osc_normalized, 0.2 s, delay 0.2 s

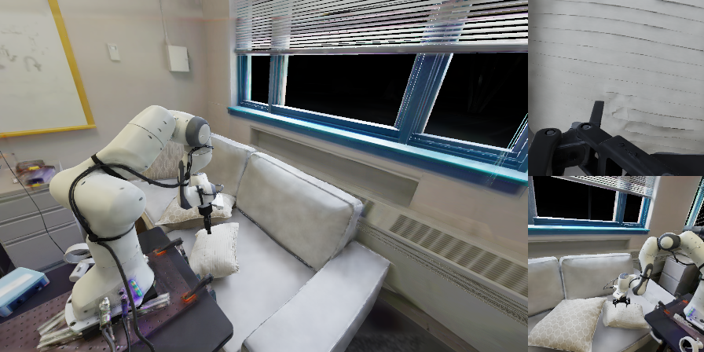R 432 286 175, 5 -14 -99, -50 -86 10, 85. Camera -9 -603 998, 62 65 -44, 73 -68 4

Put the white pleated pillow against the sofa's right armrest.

[-0.159, 0.175, -0.204, -0.016, 0.072, -0.049, -1.00]
